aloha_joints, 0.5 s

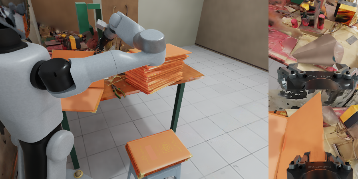R joints -133 -42 118 95 43 -14 -62, 498 -8 213, 12 67 -73, 87 28 40, 39. L joints 51 63 5 -102 -114 19 48, 418 435 267, 52 -25 -82, -39 -92 3, 101. Camera -380 -614 590, 80 30 -52, 36 -93 1
[0.883, 1.106, 0.083, -1.788, -1.986, 0.335, 0.838, 1.00, -2.324, -0.727, 2.053, 1.658, 0.758, -0.239, -1.075, 0.38]

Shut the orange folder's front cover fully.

[0.883, 1.106, 0.083, -1.788, -1.986, 0.335, 0.838, 1.00, -2.383, -0.403, 2.095, 1.994, 0.717, -0.044, -0.877, 0.38]
